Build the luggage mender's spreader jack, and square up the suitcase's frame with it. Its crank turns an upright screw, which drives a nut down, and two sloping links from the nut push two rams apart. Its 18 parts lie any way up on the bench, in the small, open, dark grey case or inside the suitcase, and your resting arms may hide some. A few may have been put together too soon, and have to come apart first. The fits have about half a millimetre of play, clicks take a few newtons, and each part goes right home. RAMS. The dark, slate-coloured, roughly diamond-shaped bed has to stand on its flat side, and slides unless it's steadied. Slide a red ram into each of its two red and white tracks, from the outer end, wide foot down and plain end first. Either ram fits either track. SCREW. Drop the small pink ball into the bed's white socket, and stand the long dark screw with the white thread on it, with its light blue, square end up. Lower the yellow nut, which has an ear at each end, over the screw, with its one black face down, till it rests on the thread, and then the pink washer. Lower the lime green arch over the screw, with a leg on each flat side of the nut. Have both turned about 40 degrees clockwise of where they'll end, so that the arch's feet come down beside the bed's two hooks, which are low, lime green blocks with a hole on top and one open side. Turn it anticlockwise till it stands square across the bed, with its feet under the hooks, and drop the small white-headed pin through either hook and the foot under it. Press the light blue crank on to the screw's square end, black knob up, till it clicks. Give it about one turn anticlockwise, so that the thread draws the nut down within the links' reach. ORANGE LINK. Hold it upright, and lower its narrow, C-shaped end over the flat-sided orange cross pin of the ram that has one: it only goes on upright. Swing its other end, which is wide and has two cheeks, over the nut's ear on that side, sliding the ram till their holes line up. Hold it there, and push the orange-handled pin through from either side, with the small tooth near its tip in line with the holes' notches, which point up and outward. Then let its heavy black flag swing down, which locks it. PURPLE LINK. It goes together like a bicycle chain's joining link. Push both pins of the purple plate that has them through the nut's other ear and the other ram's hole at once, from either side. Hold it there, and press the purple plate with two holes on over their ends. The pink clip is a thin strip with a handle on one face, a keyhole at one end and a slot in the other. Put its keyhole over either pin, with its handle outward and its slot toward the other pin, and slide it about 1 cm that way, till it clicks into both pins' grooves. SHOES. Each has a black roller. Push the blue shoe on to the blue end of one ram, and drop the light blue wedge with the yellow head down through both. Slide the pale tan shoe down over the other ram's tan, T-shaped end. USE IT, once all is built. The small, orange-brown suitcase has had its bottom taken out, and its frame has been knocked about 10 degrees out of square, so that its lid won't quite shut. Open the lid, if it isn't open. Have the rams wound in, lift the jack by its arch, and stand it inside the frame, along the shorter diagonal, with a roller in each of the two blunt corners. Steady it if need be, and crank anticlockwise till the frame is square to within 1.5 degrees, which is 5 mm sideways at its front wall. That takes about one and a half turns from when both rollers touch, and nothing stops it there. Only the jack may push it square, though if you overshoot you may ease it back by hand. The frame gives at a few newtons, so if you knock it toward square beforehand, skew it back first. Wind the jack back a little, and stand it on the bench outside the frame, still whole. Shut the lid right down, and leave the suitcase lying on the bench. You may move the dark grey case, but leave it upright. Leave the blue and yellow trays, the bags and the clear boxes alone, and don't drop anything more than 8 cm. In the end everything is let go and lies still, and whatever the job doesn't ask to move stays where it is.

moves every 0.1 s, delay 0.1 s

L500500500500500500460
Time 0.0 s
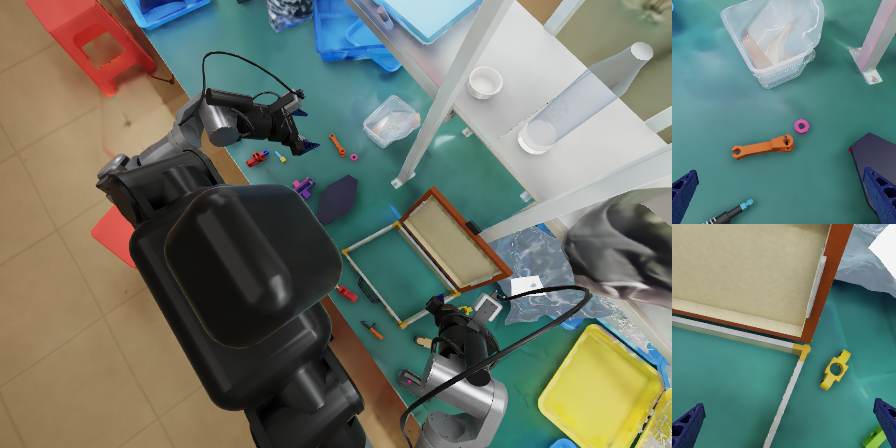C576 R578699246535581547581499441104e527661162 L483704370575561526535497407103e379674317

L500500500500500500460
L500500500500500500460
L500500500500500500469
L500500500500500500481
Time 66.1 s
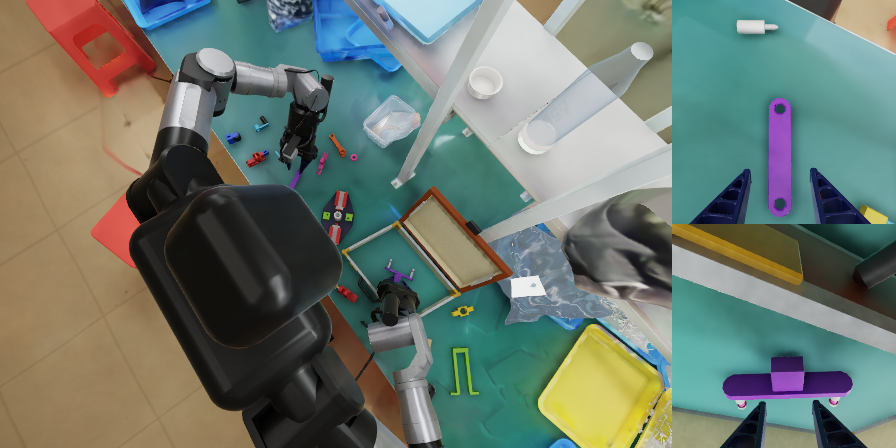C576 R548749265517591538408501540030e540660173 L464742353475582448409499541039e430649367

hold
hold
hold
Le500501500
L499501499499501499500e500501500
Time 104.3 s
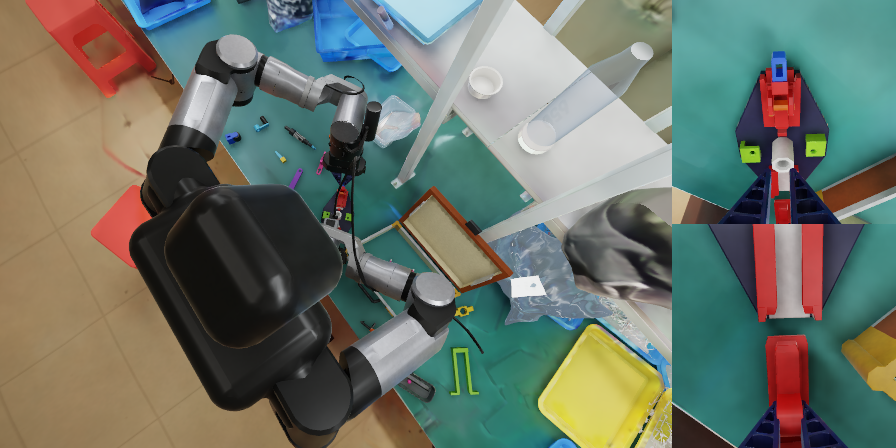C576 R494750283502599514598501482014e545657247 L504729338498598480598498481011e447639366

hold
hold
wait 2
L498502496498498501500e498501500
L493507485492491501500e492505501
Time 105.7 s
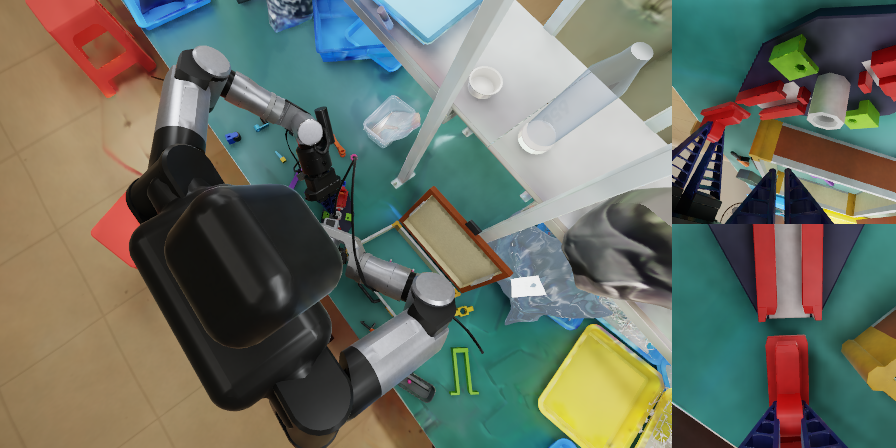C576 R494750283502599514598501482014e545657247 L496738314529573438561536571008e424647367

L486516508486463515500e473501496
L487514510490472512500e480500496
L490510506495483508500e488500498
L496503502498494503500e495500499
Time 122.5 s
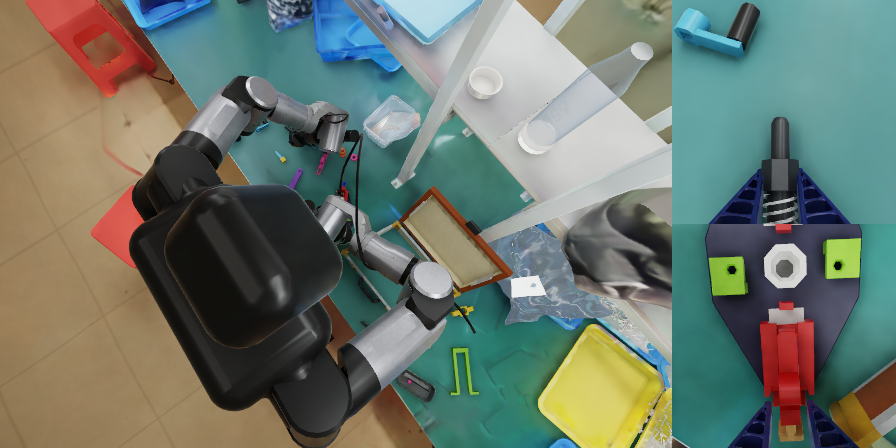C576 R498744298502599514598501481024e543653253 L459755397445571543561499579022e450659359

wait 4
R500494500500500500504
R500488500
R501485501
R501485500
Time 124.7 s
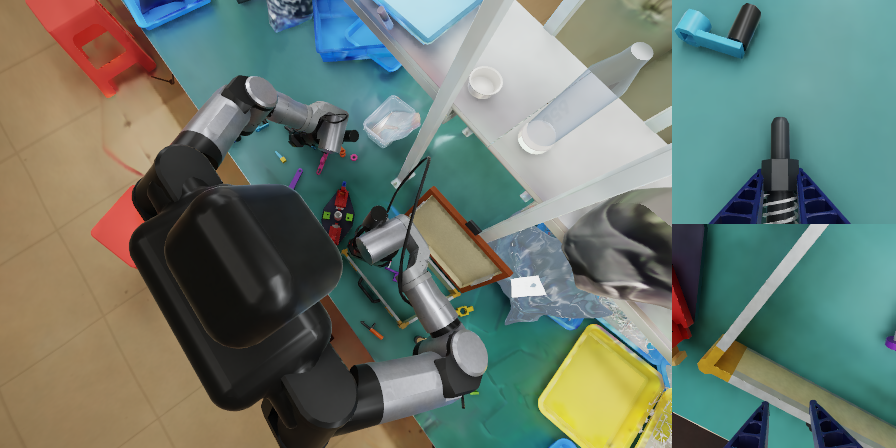C576 R527737273488599501592512463027e554657216 L459755397445571543561499579022e450659359

R555496405489507504500e496492419
R549490398488506502500e491483424
R541483395487503502500e487475431
R534476398487500501500e485469441
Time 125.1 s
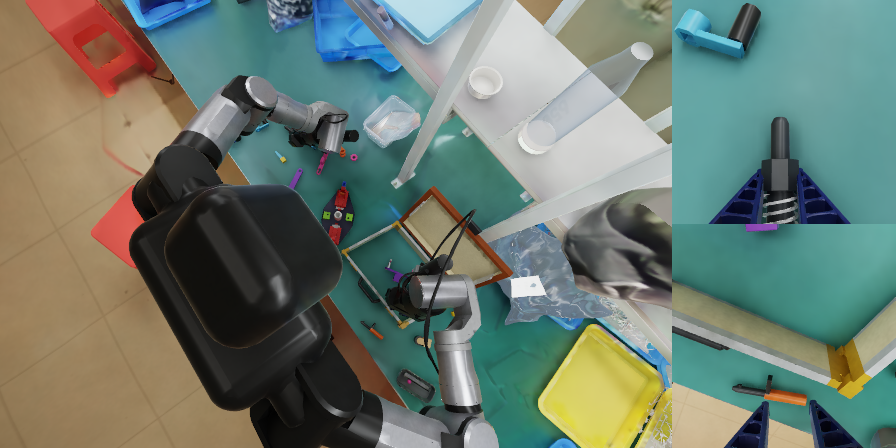C576 R548733231483597485589509455027e552651186 L459755397445571543561499579022e450659359

R525471407487498501500e484465452
R518469420488497501500e486466464
R513471437489497501500e488470474
R508476455492497501500e492476484
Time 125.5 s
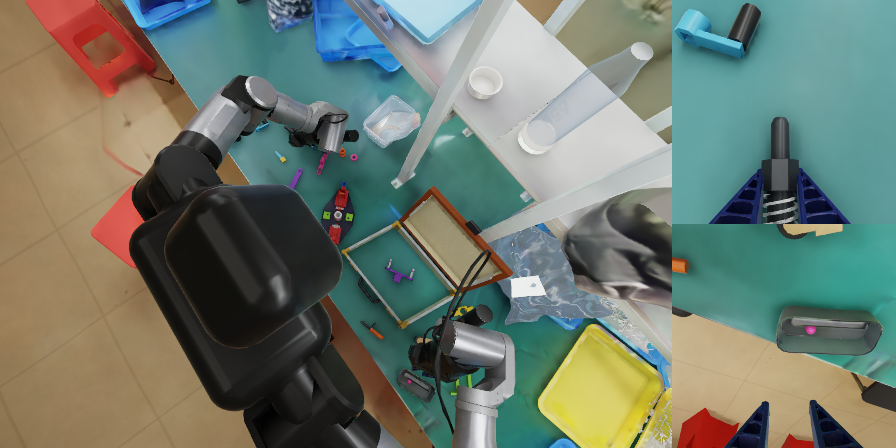C576 R556721198483593467591502458027e547639170 L459755397445571543561499579022e450659359

R503485474495498501500e495485491
R501494489e498494497
R499499498
hold
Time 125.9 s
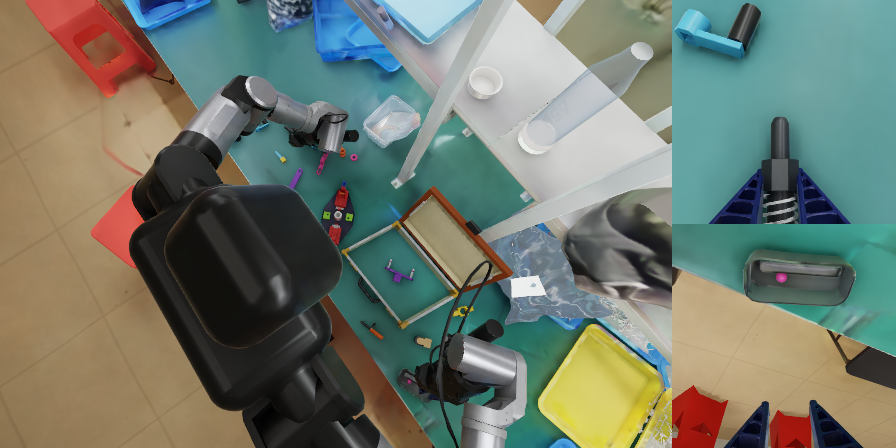C576 R557717191483591463591501460027e545635167 L459755397445571543561499579022e450659359

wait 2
R501509500e500504501
R502532501501502500500e501517504
R501557502502502501500e500532509
R498569500e500538513
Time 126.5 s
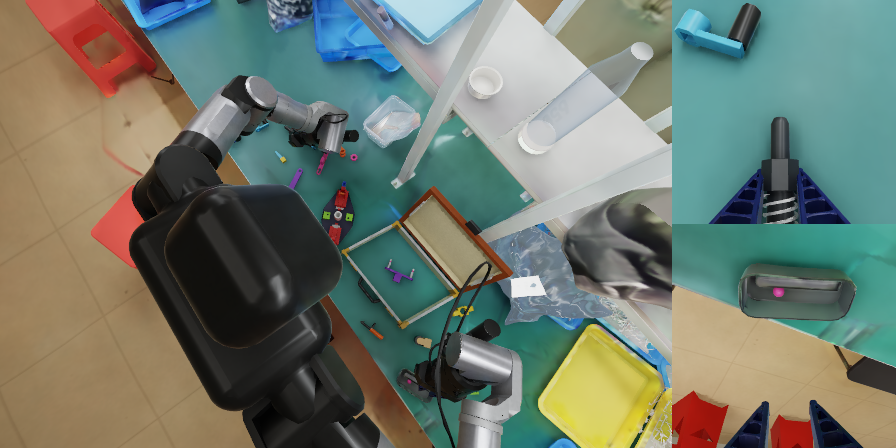C576 R558729192483592465591501458027e545640168 L459755397445571543561499579022e450659359

R496564498499499501500e499535515
R495543496498498500500e499524511
R497519498e499510505
R500505500
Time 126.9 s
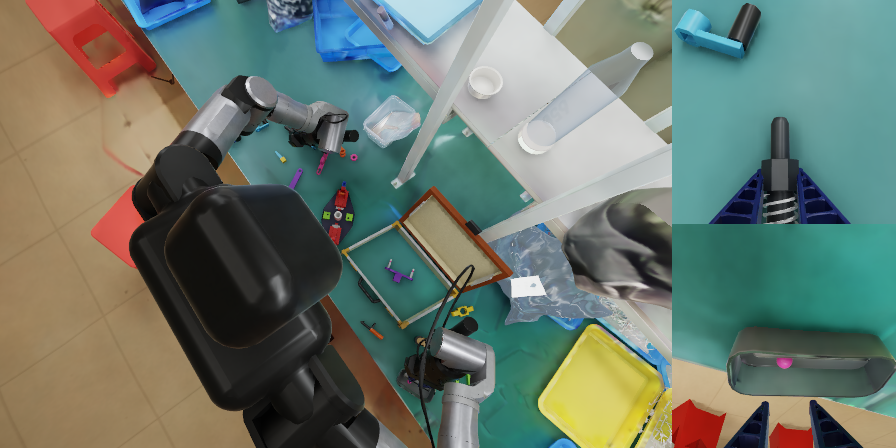C576 R557746191483591463592501460027e545650172 L459755397445571543561499579022e450659359

hold
hold
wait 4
R499504500
R499507500
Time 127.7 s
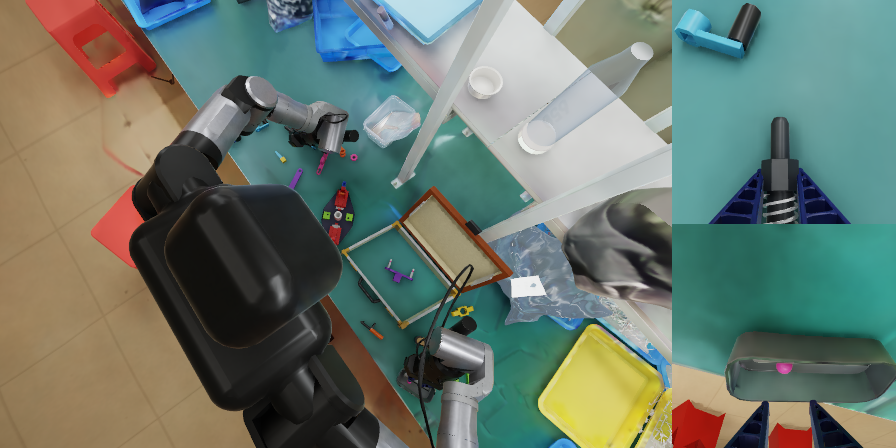C576 R557747191483591463592501460027e545651172 L459755397445571543561499579022e450659359

R498508499
R498507499
R498507499
R499506499
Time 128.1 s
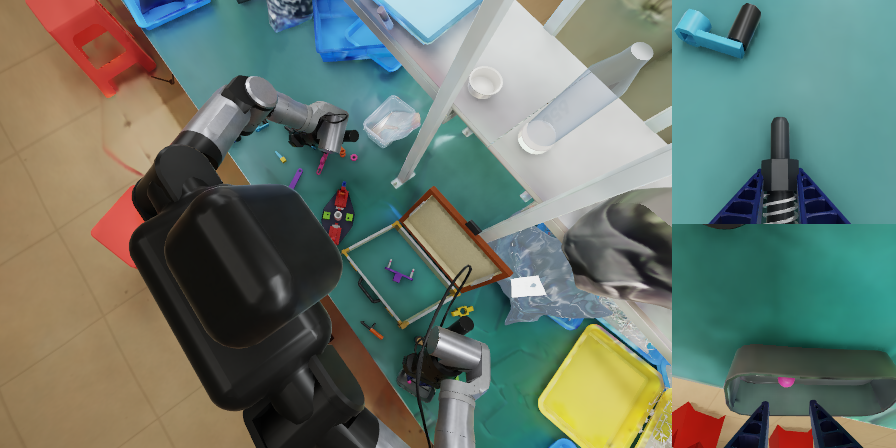C576 R557750191483591463592501460027e545652173 L459755397445571543561499579022e450659359

R499505499
R499505499e503498503
R498505499e503498503
R500502498
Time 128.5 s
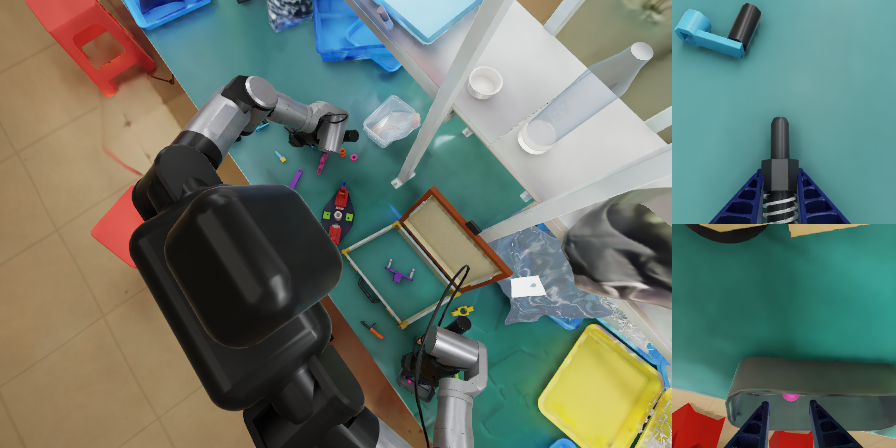C576 R556753191483591463592501460027e545653174 L459755397445571543561499579022e450659359

R500502499
R500503499
R500503499
R500503499
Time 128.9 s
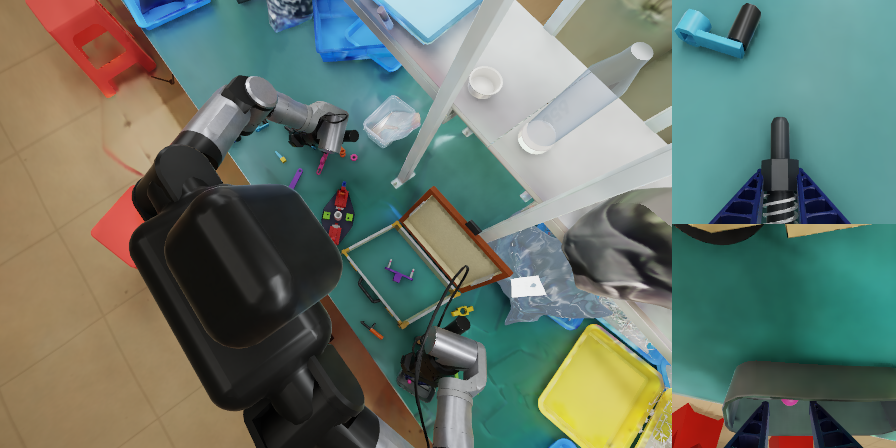C576 R556753191483591463592501460027e545653174 L459755397445571543561499579022e450659359

R499504499
R499504499
R499504498
R499504498
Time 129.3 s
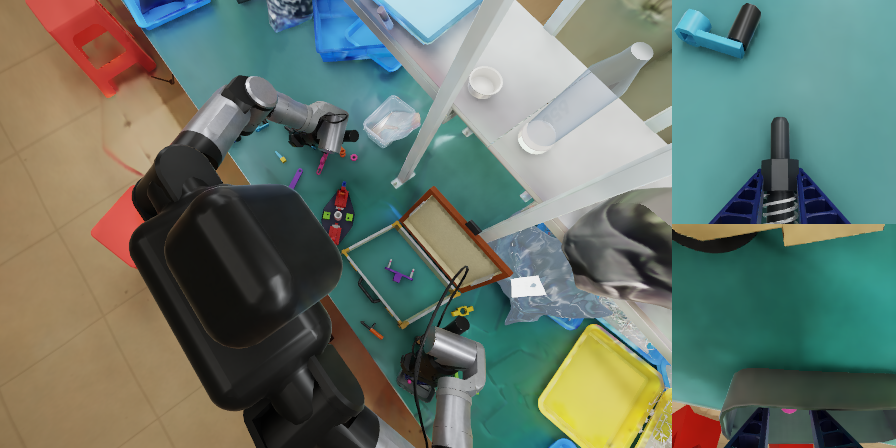C576 R556755191483591463592501460027e545654174 L459755397445571543561499579022e450659359

R498504498
R499503499
R499501499500500501473
R500500500500500501473
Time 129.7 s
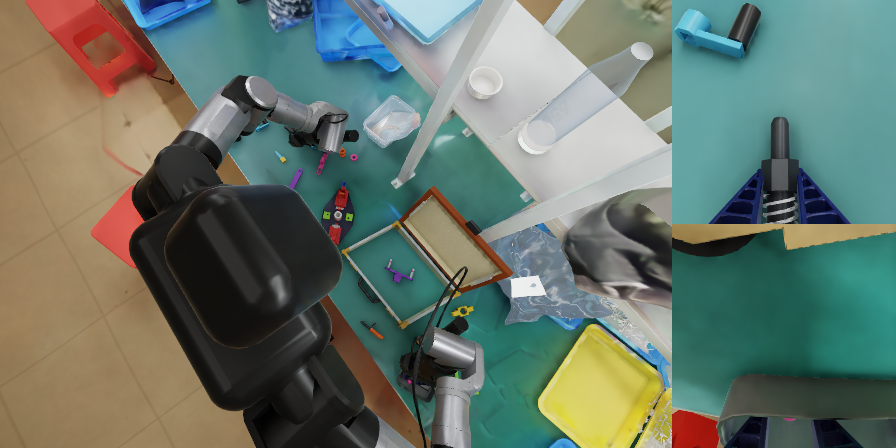C576 R556756190483591463592501460015e545655175 L459755397445571543561499579022e450659359

R500500500500500500486
R499500500500500500491
R499500500500500500491
R500500500500500500491
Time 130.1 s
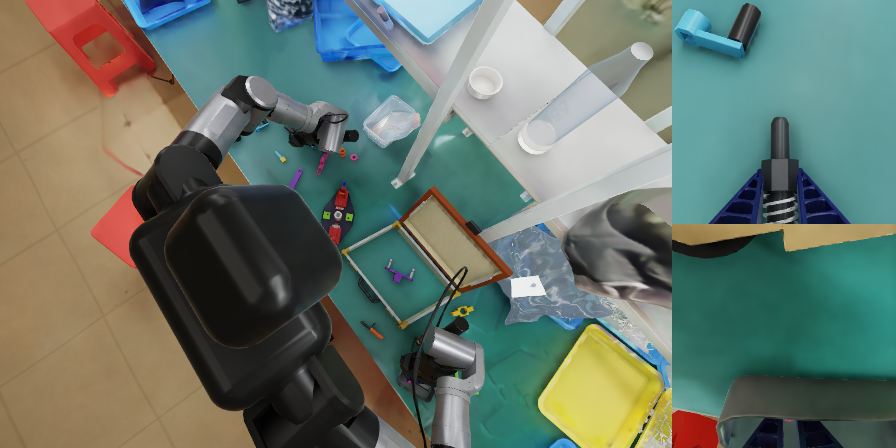C576 R556756190483591463592501460010e545654174 L459755397445571543561499579022e450659359

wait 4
R500494500
R500488500
R501484500
R501484500
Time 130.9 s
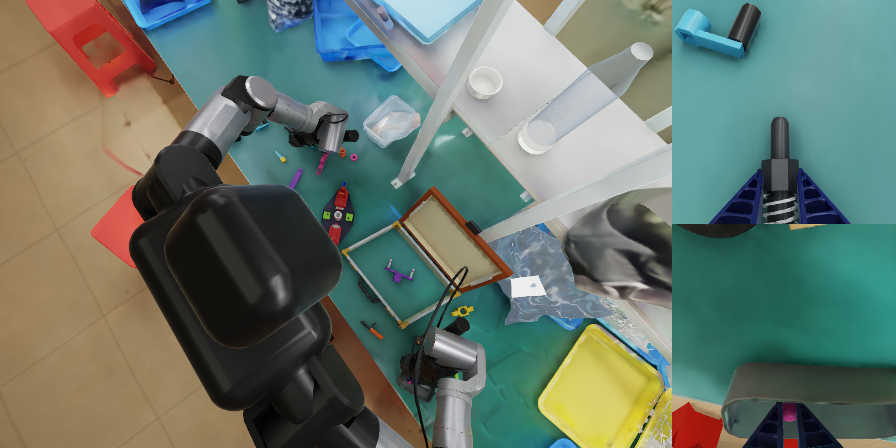C576 R556753190482591463592501460010e545652174 L459755397445571543561499579022e450659359

R501485500
R501485500
R501485500
R501488500
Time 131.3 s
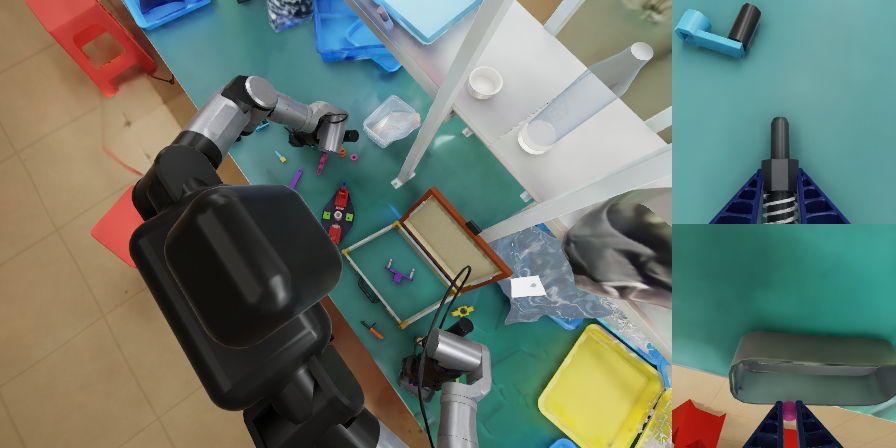C576 R556747190482591463592501460010e546649172 L459755397445571543561499579022e450659359

R501488500
R501486500
R502484500
R501484501
